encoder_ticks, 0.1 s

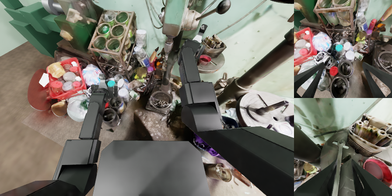R joints -39 -6 3 -66 12 -37 51, 755 -244 571, 71 -44 -55, -54 -84 -2, 36. L joints 5 -9 1 86 0 1 -35, 599 282 413, 82 11 -56, 4 -99 -15, 99. Torso joints 240. Base. Camera 220 25 935, 50 0 -87, 1 -100 0
1605,1983,2085,1298,2190,1627,2633,36,2102,1947,2055,3025,2052,2058,1649,99,240,0,0,2048

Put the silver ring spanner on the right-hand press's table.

1595,1987,2112,1324,2176,1594,2620,36,2102,1947,2055,3025,2052,2058,1649,99,240,0,0,2048
